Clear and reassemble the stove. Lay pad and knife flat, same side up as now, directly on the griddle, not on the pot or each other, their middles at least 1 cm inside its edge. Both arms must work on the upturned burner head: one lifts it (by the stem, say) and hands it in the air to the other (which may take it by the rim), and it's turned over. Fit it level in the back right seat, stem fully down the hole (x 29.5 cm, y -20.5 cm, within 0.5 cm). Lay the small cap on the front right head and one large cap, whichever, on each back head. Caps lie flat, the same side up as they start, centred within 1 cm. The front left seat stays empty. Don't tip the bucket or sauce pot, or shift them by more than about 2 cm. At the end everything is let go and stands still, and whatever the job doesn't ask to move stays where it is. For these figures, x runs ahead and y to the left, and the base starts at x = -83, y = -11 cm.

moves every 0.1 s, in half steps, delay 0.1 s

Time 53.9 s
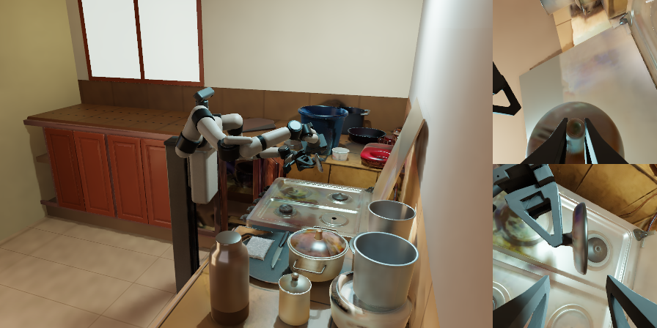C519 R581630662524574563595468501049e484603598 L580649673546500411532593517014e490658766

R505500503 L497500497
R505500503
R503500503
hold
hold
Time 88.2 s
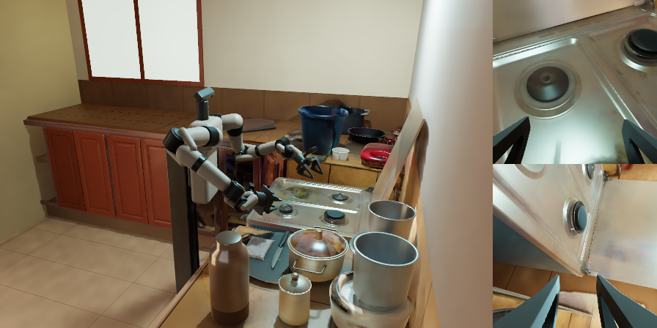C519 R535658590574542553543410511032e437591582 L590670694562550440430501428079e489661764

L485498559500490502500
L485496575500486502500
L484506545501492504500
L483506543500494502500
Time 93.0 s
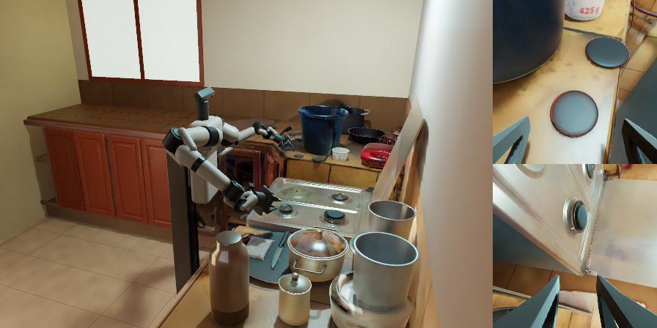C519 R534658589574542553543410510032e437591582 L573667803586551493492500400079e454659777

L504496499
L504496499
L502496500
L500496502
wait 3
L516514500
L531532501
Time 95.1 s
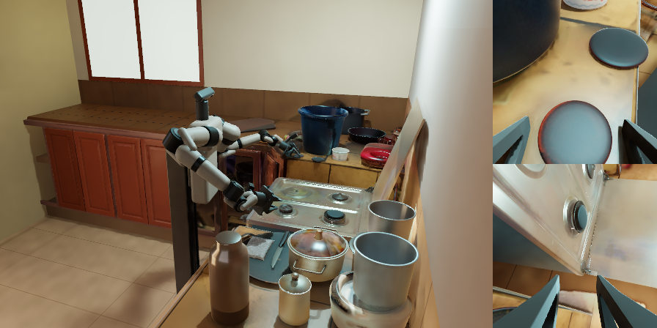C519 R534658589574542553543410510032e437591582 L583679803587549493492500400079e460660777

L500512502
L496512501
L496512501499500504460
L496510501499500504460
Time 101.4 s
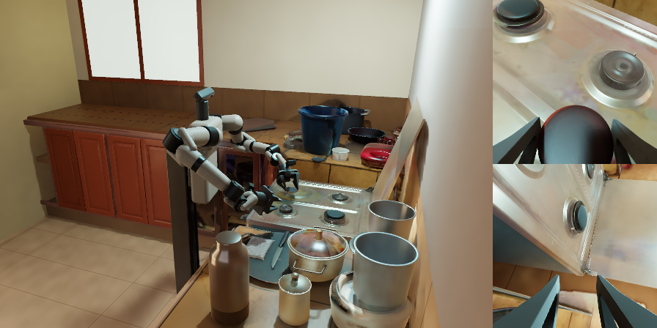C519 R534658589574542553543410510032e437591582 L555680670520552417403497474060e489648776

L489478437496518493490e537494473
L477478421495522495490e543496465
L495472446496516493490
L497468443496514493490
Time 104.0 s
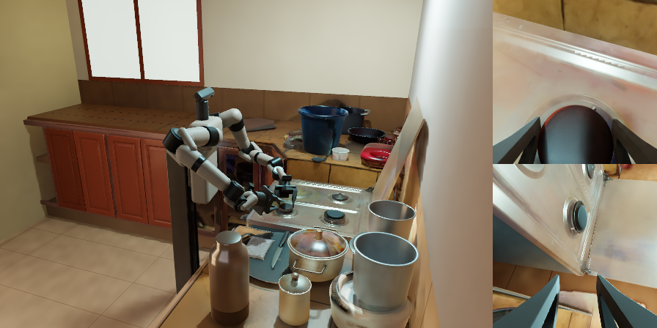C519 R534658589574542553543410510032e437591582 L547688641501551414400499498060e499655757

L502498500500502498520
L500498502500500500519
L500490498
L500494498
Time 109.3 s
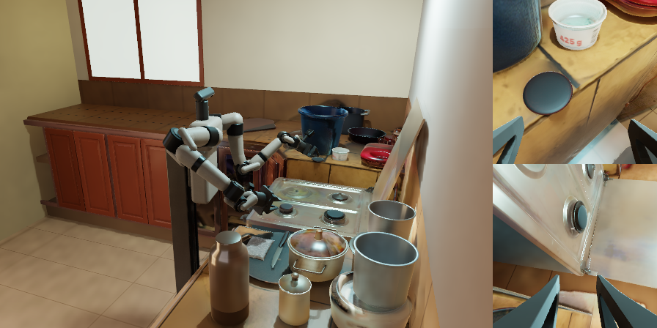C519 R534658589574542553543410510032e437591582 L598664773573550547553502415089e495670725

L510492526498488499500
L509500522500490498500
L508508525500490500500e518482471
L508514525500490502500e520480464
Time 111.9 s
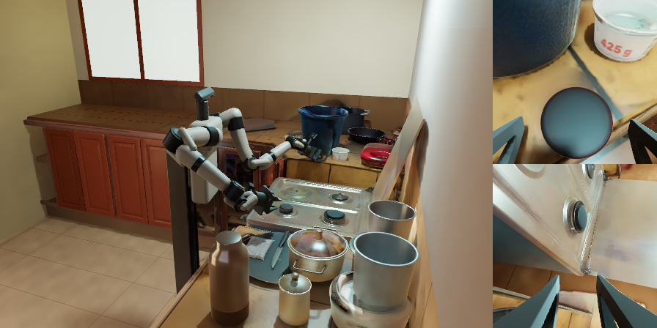C519 R534658589574542553543410510032e437591582 L605673787566549557565501424089e506659714

L520522506
L516514496
L505512505
L504508507
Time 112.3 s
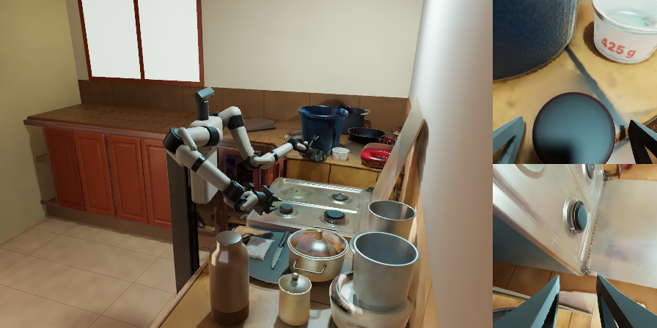C519 R534658589574542553543410510032e437591582 L608677787566550556564501424089e508656713

L503514505e510484491
L503514505e509482488
L506510499
L509510496
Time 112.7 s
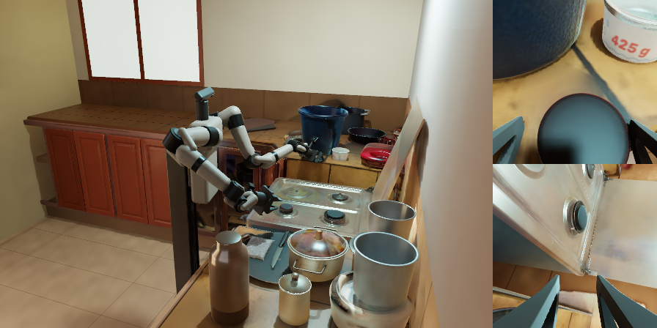C519 R534658589574542553543410510032e437591582 L608679789566549557565501424089e509655712

L504512499
L500512500
L498508500e505492495
L498508500498498500460e505492495
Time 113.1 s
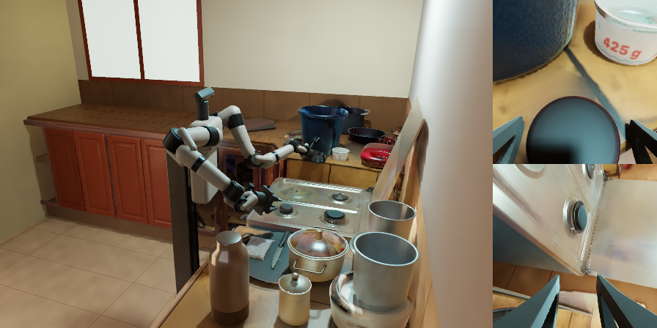C519 R534658589574542553543410510032e437591582 L609679789567548557565501424089e509654712

L498508499499498502460
L499508496497500503460
L499508494497500503460
L499508496498500500460
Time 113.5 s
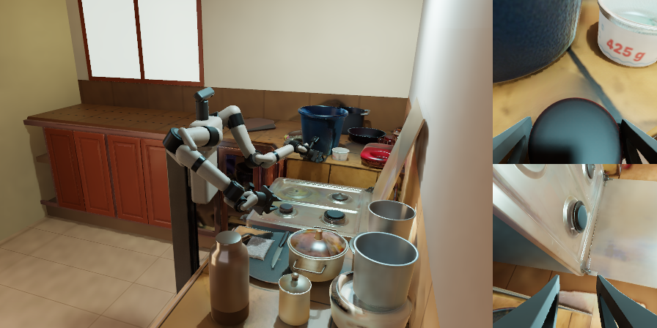C519 R534658589574542553543410510032e437591582 L609679789566548557565501424075e510654712

L500506498498500500460
L500504498
L500504498
L500504498
L500504498
L500504498
L500504498
L500504498
L500504498
L499470496
L499438494
L504448466500510500490
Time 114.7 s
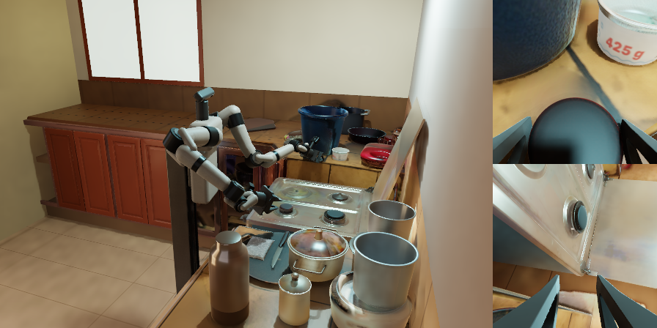C519 R534658589574542553543410510032e437591582 L608679788564552556565500424075e510653710

L513460443505518495490
L512484429503522497490
L500508432500522502490
L502500438502522500490
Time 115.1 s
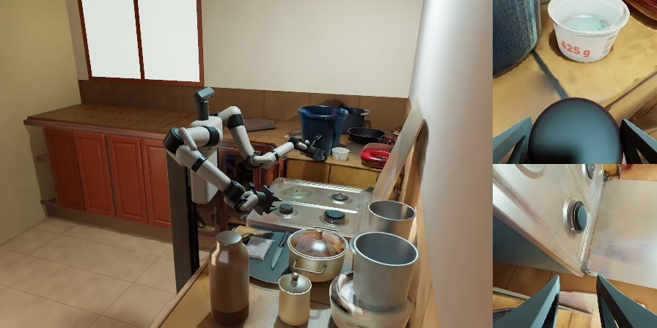C519 R534658590574542553543410510032e437591582 L611675774573551545553500415075e507655706

L508490437503522497490
L507490435502522500490
L505492435502522500490
L504492437503522497490e473528508
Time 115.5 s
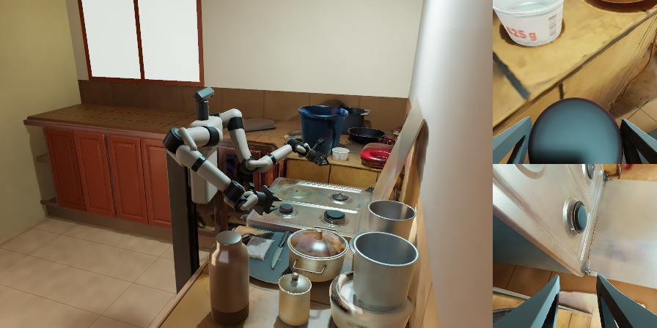C519 R534658590574542553543410510032e437591582 L613675759580551532538499407075e502660704

L504496437503522497490e473530515
L504494439504522499490
L507492441501520498490
L510488436501522498490
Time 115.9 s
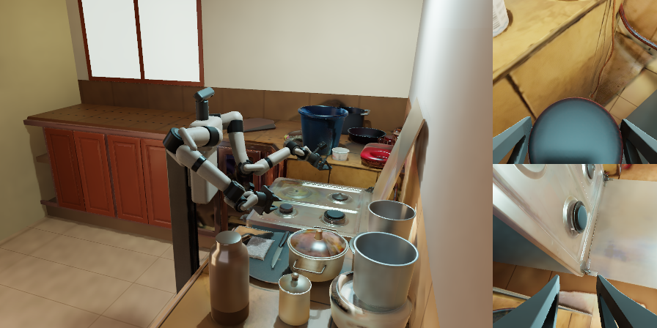C519 R534658590574542553543410510032e437591582 L615677743584552519522499402075e498664704

L508486437503522497490
L508488437503522497490
L506492439503522497490
L508492439503522497490
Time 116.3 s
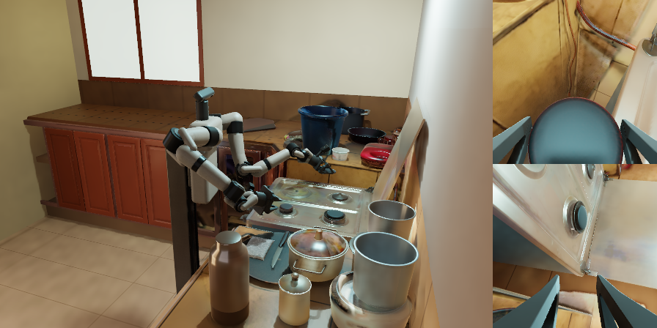C519 R534658590574542553543410510032e437591582 L617677728586551504506499400075e496666705

L510492436503522497490
L510492436503522497490e498506519
L509494432503524497490e501504520
L509494434501524498490
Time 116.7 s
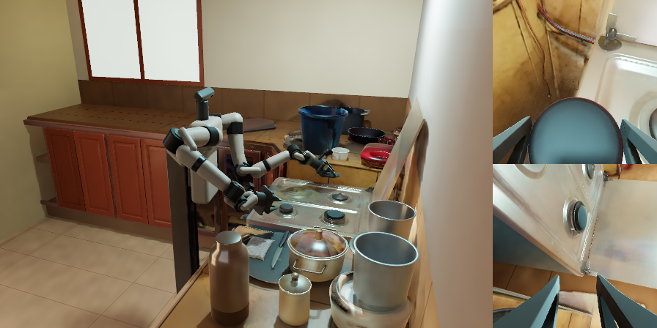C519 R534658590574542553543410510032e437591582 L618677714586551491490500401075e495667706

L511492432501524498490
L512492429501524498490
L514482427501524496490
L516480428501524494490
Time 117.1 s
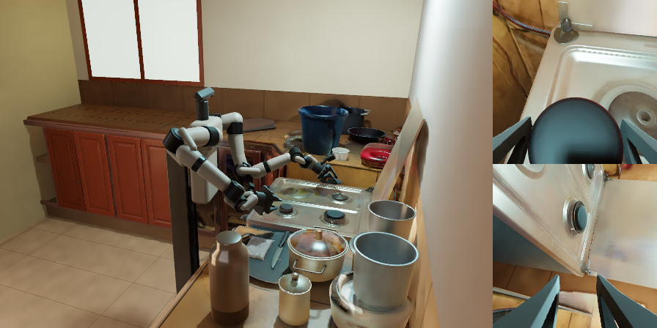C519 R534658590574542553543410510032e437591582 L619681700582553478474499403075e496667708

L515484431501522494490
L514488439501520494490
L511484460501514494490
L509494477501508496490
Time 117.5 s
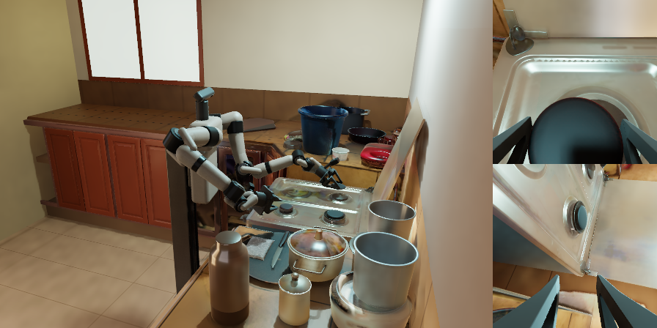C519 R534658590574542553543410510032e437591582 L620682687578553467462498408075e498665708

L508504484501504496490
L507508484
L506506490
L507500494
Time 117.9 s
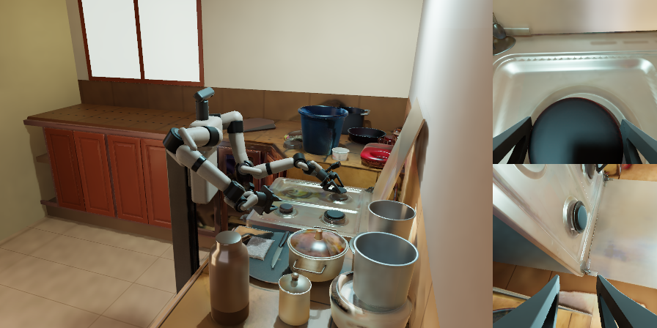C519 R534658590574542553543410510032e437591582 L621685684578552465459499409075e498665708

L507500494
L507498494
L505498497501500496490
L506498499e502500508
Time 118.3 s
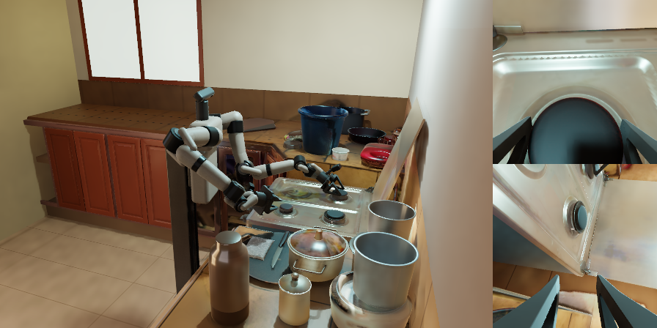C519 R534658590574542553543410510032e437591582 L621688682578552464459499409075e498665707

L506496499
L505498505
L503496505
L501496506
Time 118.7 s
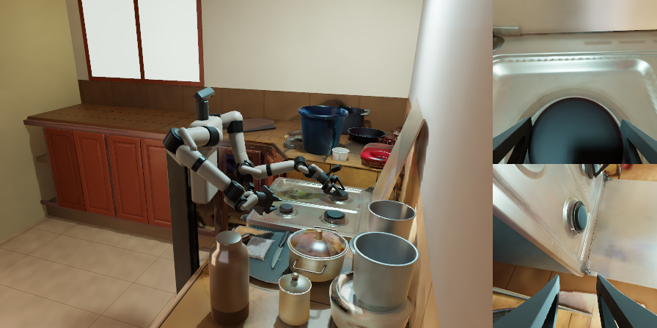C519 R534658590574542553543410510032e437591582 L622688681578551464459499409075e498665707

L501496506
L501496506
L501496506
L501496506
L501496506
L501496506
L501498504
hold
L500500500500500500516
L500498502500500500516
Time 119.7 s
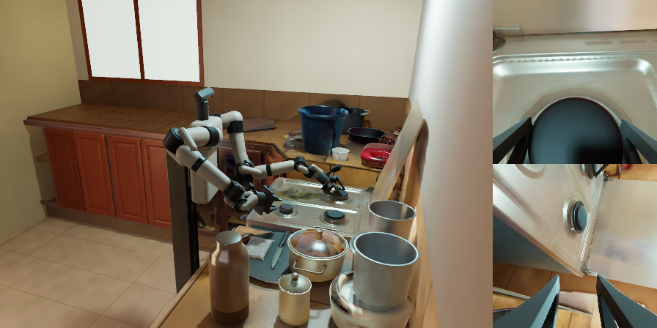C519 R534658590574542553543410510032e437591582 L622688682578551465459500409075e498665708

L500498500500500500515
L501496498
L501496498
L501494498
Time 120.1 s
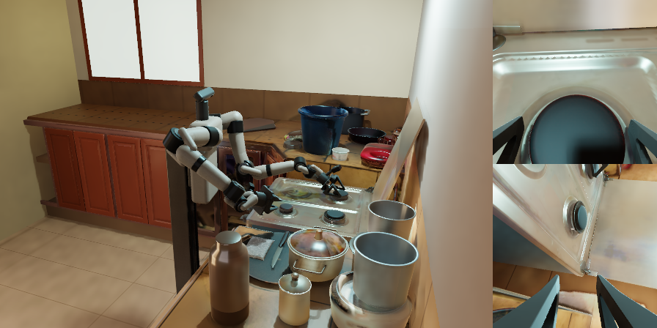C519 R534658590574542553543410510032e437591582 L622689682578551465459500409089e498665708

L501494498
L487458505
L472420511
L454404521
L441418528
L430438535
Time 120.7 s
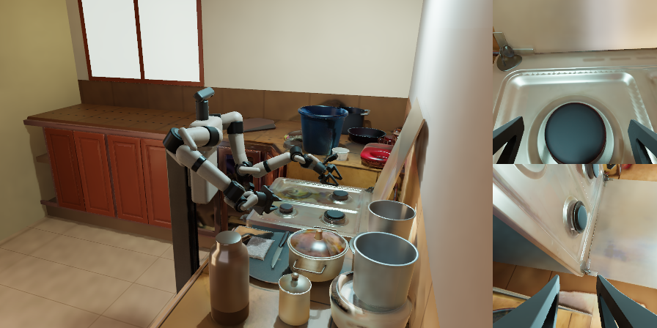C519 R534658590574542553543410510032e437591582 L614670685580549465460500409089e496667711

L428442533
L457462518
L485490508
L498510499
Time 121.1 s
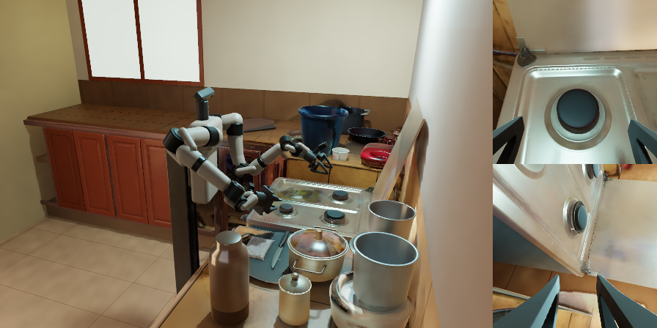C519 R535658590574542553543410510032e437591582 L605662690580550465460500408089e493670715

L498506499
L498504499
L500504498
L500504500
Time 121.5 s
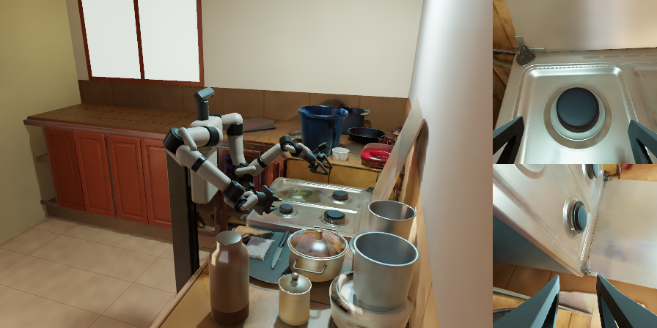C519 R535658590574542553543410510032e437591582 L605662690579550465460500408089e493670715

hold
hold
hold
hold
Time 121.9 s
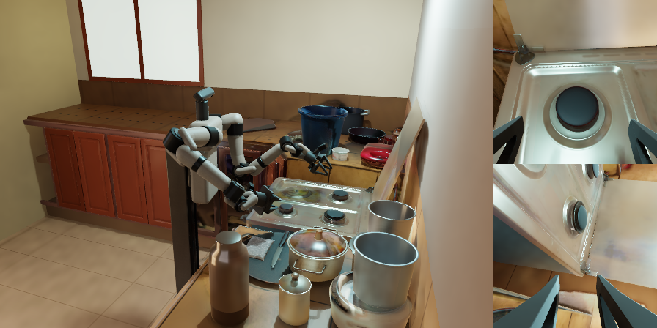C519 R535658590574542553543410510032e437591582 L605662690579550465459500409089e493670715

hold
hold
hold
hold
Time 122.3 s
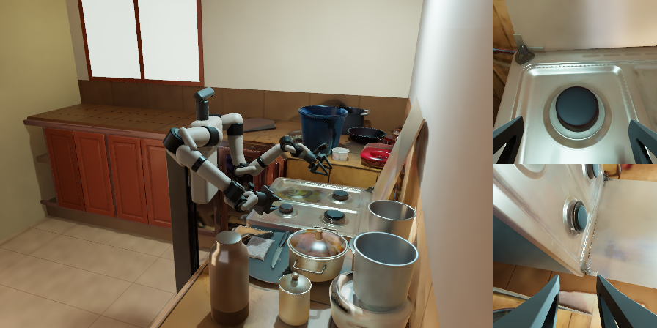C519 R535658590574542553543410510032e437591582 L605662690579550465459500409089e493670716

hold
hold
hold
hold
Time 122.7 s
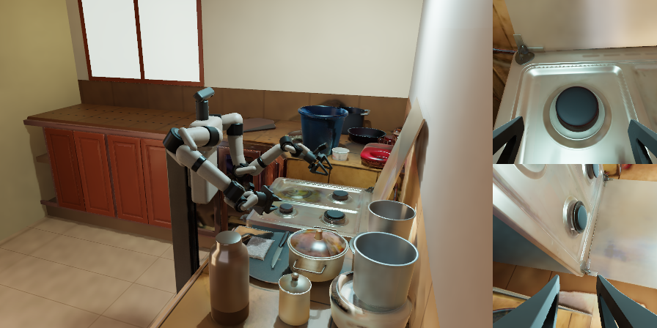C519 R535658590574542553543410510032e437591582 L605662690579550465459500409089e493670716

hold
hold
hold
hold
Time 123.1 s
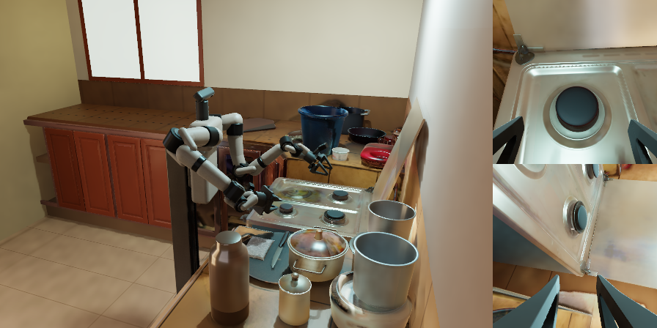C519 R535658590574542553543410510032e437591582 L605662690579550465459500409089e493670716

done
